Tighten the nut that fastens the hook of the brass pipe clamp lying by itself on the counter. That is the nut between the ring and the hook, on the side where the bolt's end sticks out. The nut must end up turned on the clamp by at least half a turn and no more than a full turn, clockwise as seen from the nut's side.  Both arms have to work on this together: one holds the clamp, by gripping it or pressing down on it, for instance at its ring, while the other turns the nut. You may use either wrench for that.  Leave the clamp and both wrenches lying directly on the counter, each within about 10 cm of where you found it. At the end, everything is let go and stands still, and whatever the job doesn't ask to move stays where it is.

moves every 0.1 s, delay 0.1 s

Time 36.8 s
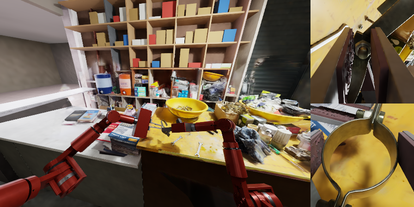C521 R513594381430546554571540558050e579612302 L509595389585542532521418554012e407591316 E500521

L500500500500500500489
L501499500512506505490
L501498501525512510490
L500497501536518513490
L501497500543522516490
L501497500537518514490
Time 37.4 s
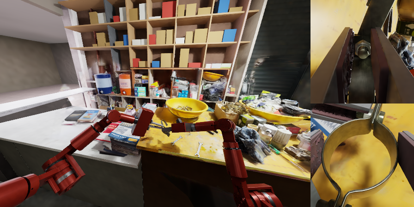C521 R513594381430546554571541558050e579612302 L509594390584543532543410508011e406589317 E500521

L501498500530515511490
L501499500516508506490
L500499500503501501490
hold
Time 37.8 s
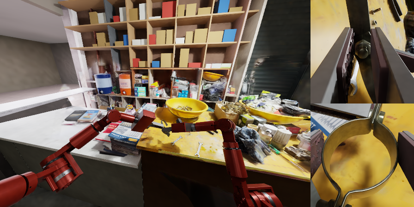C521 R513594381430546554571540558050e579612302 L509594390584543532552420470011e404587318 E500521

hold
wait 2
L500499500500500500514
L500499500500500500508
hold
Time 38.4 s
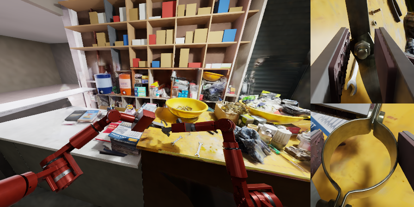C521 R513594381430546554571540558050e579612302 L509594390584543532552420470019e404587318 E500521

hold
hold
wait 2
L497498498493497498500
L494498497486494495500
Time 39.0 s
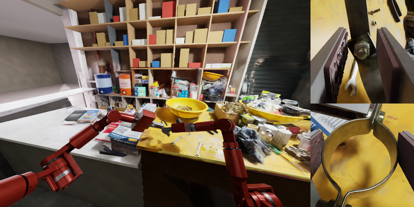C521 R513594381430546554571540558050e579612302 L509593390584543532552419472020e404587318 E500521

L493499498472486489500
L494501499458479484500
L497502500457478484500
L500503499459479485500
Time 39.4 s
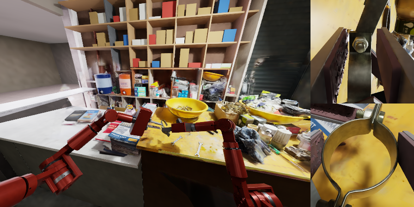C521 R513594381430546554571540558050e579612302 L507593389585542532535410526020e403589317 E500521

L501502499478489492500
L500501500496498498500
hold
hold
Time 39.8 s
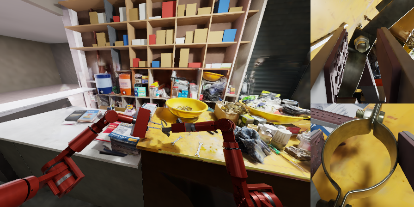C521 R513594381430546554571540558050e579612302 L507594388585543532521418554020e405592316 E500521

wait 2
L503500501
L505502502
L505502502
L505502502
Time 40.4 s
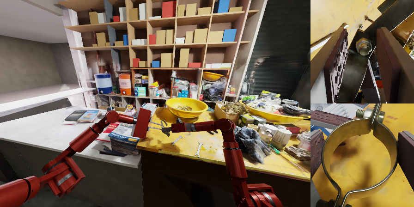C521 R513594381430546554571540558050e579612302 L508595389585543532521418554020e406592316 E500521

L503501501500500500480
L501500500500500500480
L500500500500500500489
L500500500500500500489
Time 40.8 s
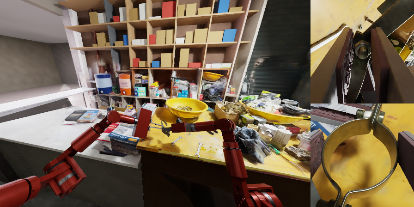C521 R513594381430546554571540558050e579612302 L509595389585542532520418554012e407591316 E500521

L500499500500500500489
L500499500512507505490
L500498501525513510490
L501497501535517513490
L501496500543521516490
L501497500537519514490
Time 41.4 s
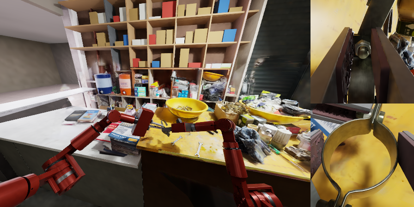C521 R513594381430546554571541558050e579612302 L509595390584543532543410509012e406589317 E500521

L501498500530515511490
L500498500516508506490
L500499500503502501490
hold
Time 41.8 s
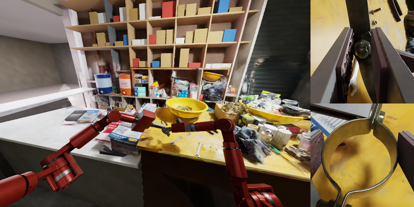C521 R513594381430546554571541558050e579612302 L510594390584543532552420470012e404587318 E500521

hold
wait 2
L500500500500500500514
L500500500500500500508
hold
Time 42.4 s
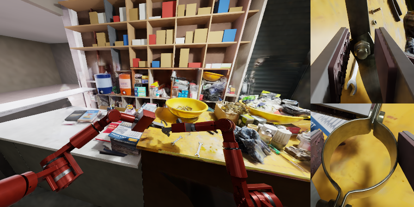C521 R513594381430546554571540558050e579612302 L510594390584543532552420470020e404587318 E500521

hold
hold
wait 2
L497498499
L494496498
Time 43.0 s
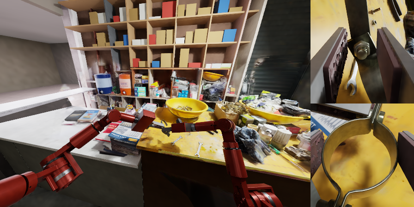C521 R513594381430546554571540558050e579612302 L509594390584543532552420470020e404587318 E500521

L492496497
L491496497
L494498498
L498499500
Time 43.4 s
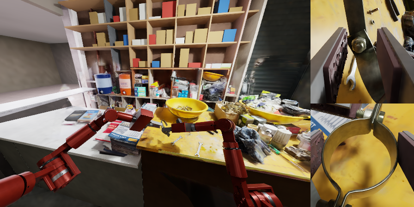C521 R513594381430546554571540558050e579612302 L507592389585543532552420469020e401587318 E500521

hold
hold
R497503507500505495490 L492496497500500500540
R495507513501510489490 L485492494500500500540
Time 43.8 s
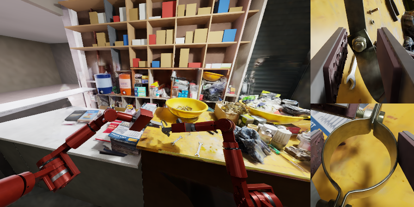C521 R513594382431548555572539557050e578612302 L506591388585543532552420469028e400587318 E500521

R493509517503513485490 L479490493500499500531
R492510519503514483490 L476489492500500501511
R492512519503513484490 L474489492
R493513518503513484490 L474487491e485506496
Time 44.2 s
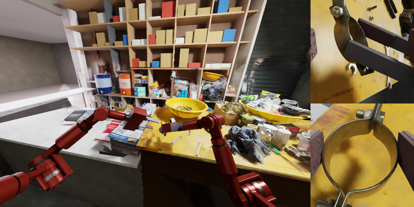C521 R510599389454558567588520542050e572607304 L497587385584543532552420470066e393588317 E500521

R494515514502511487490 L474487491e487507495
R494514512503509489490 L476489491
R496515509502507492490 L478490493
R496514505501504495490 L481491494
